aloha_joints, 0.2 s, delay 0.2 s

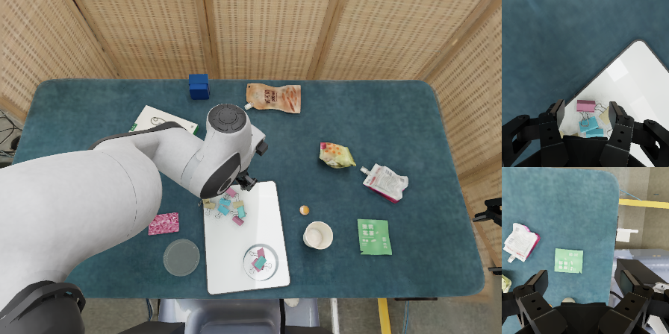R joints -27 -31 -10 -146 -5 115 7, 299 -485 302, 0 0 -100, -100 -8 0, 85. L joints -5 19 -21 -129 9 146 -40, 484 8 77, -2 -2 -100, -61 -80 3, 53. Camera 218 -25 869, 36 -1 -93, 3 -100 2
[-0.079, 0.336, -0.370, -2.246, 0.164, 2.548, -0.700, 0.63, -0.480, -0.537, -0.176, -2.545, -0.096, 2.009, 0.118, 1.00]

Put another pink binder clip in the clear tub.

[-0.100, 0.387, -0.347, -2.239, 0.234, 2.592, -0.716, 0.51, -0.480, -0.537, -0.176, -2.545, -0.096, 2.009, 0.118, 1.00]
